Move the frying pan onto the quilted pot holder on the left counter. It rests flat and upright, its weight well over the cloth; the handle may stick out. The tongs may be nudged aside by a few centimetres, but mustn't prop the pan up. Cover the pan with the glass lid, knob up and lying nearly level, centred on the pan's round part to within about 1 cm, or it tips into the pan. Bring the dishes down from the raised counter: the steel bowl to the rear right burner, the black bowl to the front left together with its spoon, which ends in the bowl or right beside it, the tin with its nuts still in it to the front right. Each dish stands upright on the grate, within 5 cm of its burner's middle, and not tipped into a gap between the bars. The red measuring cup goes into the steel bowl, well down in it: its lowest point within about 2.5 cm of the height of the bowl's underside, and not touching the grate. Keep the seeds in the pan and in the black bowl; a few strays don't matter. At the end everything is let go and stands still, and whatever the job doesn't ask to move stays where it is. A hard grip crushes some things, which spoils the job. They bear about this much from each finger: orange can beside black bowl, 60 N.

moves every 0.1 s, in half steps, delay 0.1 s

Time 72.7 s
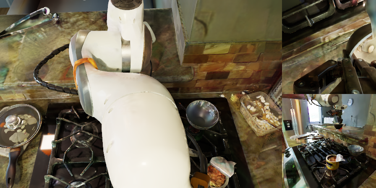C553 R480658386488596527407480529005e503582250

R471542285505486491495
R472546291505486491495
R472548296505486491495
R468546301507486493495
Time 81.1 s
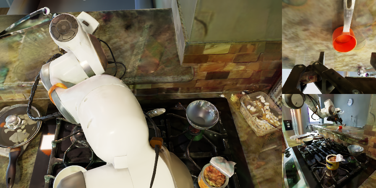C553 R444659424489577563402500482080e495601275

R503500497
R501500496
R501500496
R501500496
R498518506
R495536517
R492554530
R486564543
R483558549
R485546551
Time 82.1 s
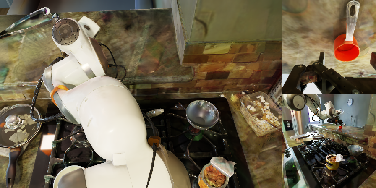C553 R444667426490578562402501482080e494605278

R487534548504500504500
R488524543504500504500
R491514535
R492506527
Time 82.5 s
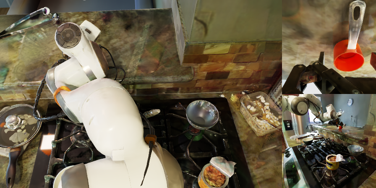C553 R443672430489578562402500483080e493610281

R493502520
R495500517
R497500513
R497502513
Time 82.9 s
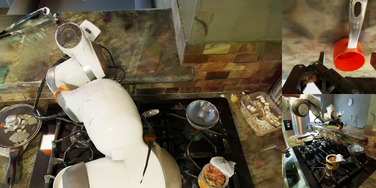C553 R443671431489577562402500483080e492612282

R498502511503500500460
R498502509503500500460
R499502504503500500460
R499500501501500501460
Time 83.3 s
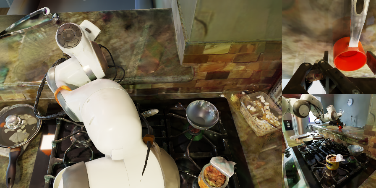C553 R442672432489577563402500482057e492613283

R500498500501500501460
R500498500501500501460
R500498500501500501460
R500498500501500501460
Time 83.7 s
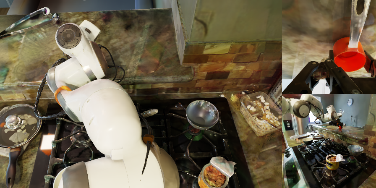C553 R442672433489577563402500482051e492614283

hold
hold
hold
hold
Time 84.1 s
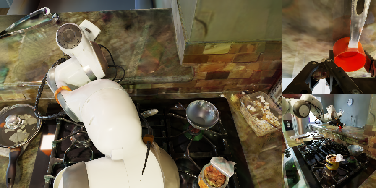C553 R442672433489576564402500482051e492613283

R500480494
R501460493
R503444479
R505432464
R506440457
R507456450493500499490
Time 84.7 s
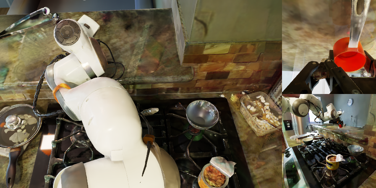C553 R442663433488574566402501482051e492611281

R507478453492500501490
R507494458489502501490
R505502464490502502490
R504504469490502502490
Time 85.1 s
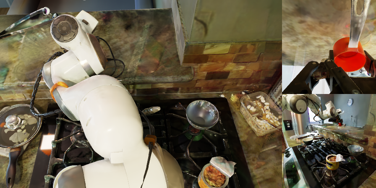C553 R443660431489574566402501482051e493607279

R502502470490502502490
R503500473492502501490
R503496476492500501490
R503496481
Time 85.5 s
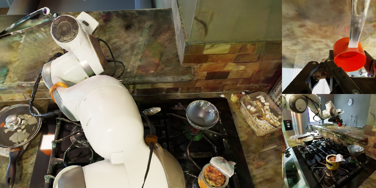C553 R443661429489576564402500482051e493606278

R502498489
R503502497
R501504501
R499504504
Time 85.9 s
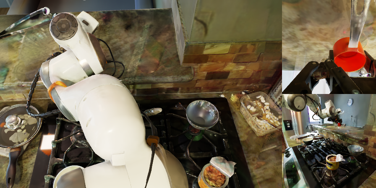C553 R443660426489577563401500483051e494604277

R499502504
R498500506
R498498506
R498498506
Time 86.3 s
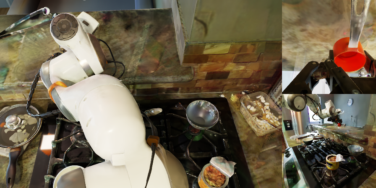C553 R443661426489577563402500482051e494604277

R498498506
R498498506
R498498506
R515500495499502501490
R533500484496506502490
R571500459489510501490
R602500433482512500490
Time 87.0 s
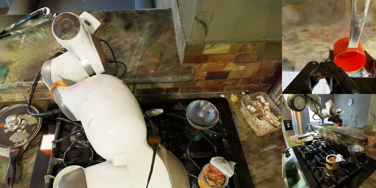C553 R447661426489578562401498484051e496602276

R633498404474516499490
R652496383472518499490
R661498370469518499490
R662502363467520498490
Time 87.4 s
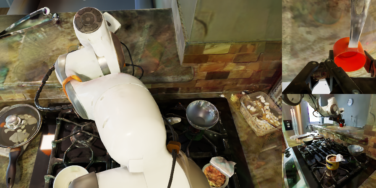C553 R467660417492585552400495492051e502595269

R663506364467520498490
R661510367467520498490
R661514375469520499490
R663518382470520498490
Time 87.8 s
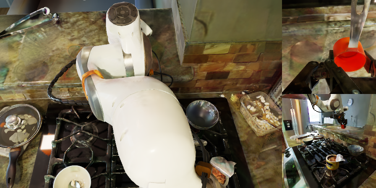C553 R492661401496592538400494503051e508586259

R666524394470520498490
R670528402470520498490
R669534412470522500490
R669536420470522500490
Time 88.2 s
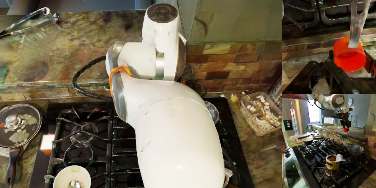C553 R517666387499597523401496513051e512583254

R666538428470520500490
R663538436472520502490
R650544451475518502490
R638550465477518501490
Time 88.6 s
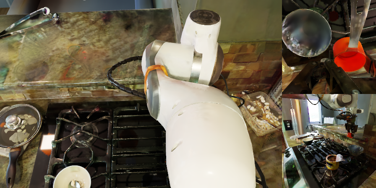C553 R542672374500600508403498523051e517584254

R605570481482514500490
R577584491486512501490
R547588501490508499490
R529584507494504498490
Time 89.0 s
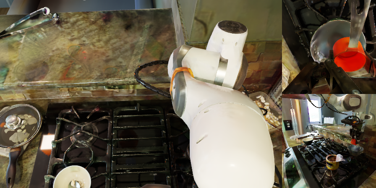C553 R554681370498600500404498529051e522588257

R521568513
R521554516501502493490
R521542513502502491490
R520536510502502491490
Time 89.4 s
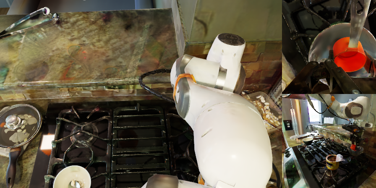C553 R555692370496600498404497529051e524592261

R520530507502502491490
R519528506502502491490
R519520506502502491490
R519514503502502491490
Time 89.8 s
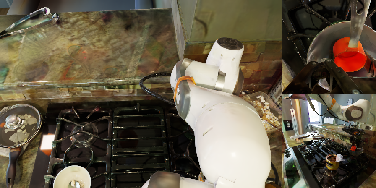C553 R555696371496600498404496529051e525593262

R519510503502502491490
R519508503502502491490
R517508502502502491490
R517508502502502491490
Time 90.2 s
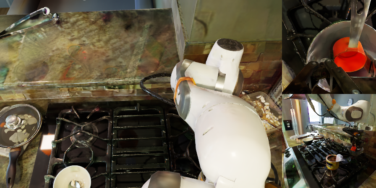C553 R556696371496600499404497529051e525593263

R513506501501502493490
R507504501500502494490
hold
hold
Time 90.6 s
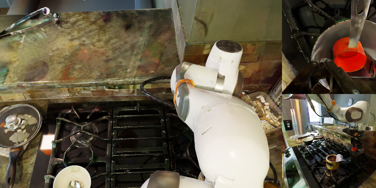C553 R557697371499600499404499529051e525593263

hold
hold
hold
hold
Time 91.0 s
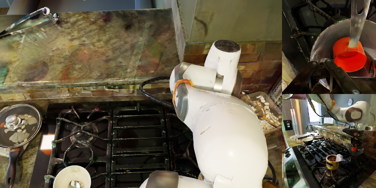C553 R557697371500600499405500530051e525593263

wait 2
R500500500500500500514
R500500500500500500512
R500500500500500500512
R500500500500500500506
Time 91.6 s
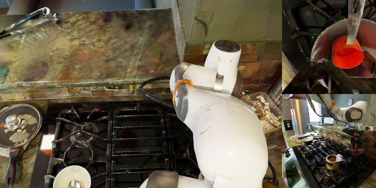C553 R557697371500600499405500530063e525593263

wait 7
R500482500
R500464500
R500440500
R498420496
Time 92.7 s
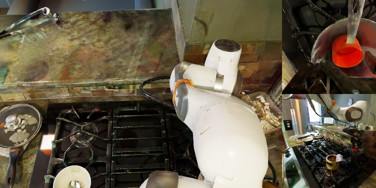C553 R558695372500600500405500530063e524592262

R493394478499500501526
R486378461497500503526
R480376447497500503523
R475380438496500504513
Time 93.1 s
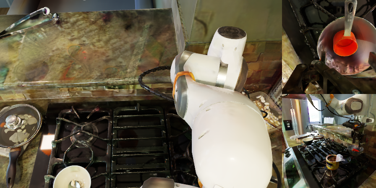C553 R558680370503600500405502531085e522588257

R475400438498498506500
R475420438496498507500
R478444446496498507500
R480460453496496507500
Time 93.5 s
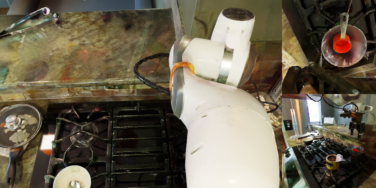C553 R556666364503600500405503532089e518583251

R484478464498496509500
R484490473498496509500
R486496477498496509500
R488498481496496507500
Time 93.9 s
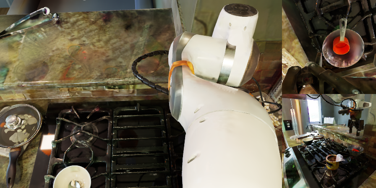C553 R556664362503600500405503532089e517581249

R488496481499496507500
R489494482499496507500
R491494484498496506500
R495494488
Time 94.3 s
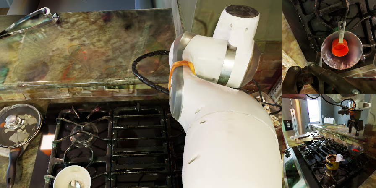C553 R555664361501600499405501531089e517581248

R495496493
hold
hold
hold
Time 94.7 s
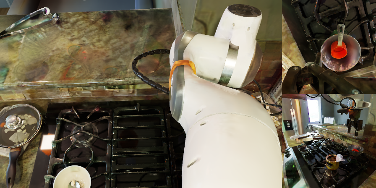C553 R554663360500600499405500530089e517581247

hold
hold
hold
hold
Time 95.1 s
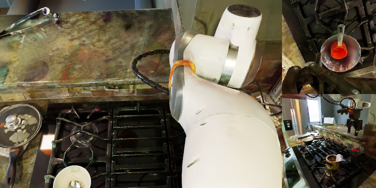C553 R554663359500600499405500530089e517581247

hold
hold
hold
hold
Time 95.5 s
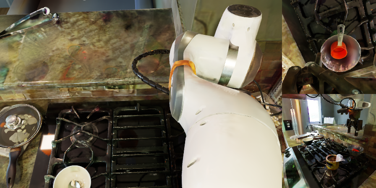C553 R554663359500600499405500530089e517581247

hold
hold
hold
hold
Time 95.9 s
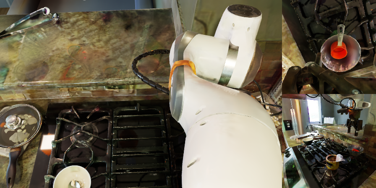C553 R554663359500600499405500530089e517581247

done
